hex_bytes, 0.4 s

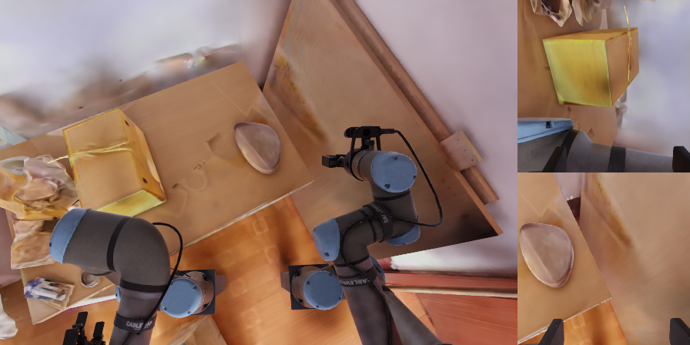R 264 798 311, -1 89 46, 100 0 4, 88. L -438 875 -127, -11 41 90, -9 -91 40, 88. Camera 1274, 2 95 31, 100 -2 0

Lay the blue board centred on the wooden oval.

8008008008008008000005AE53D3BB8A59E75D1000
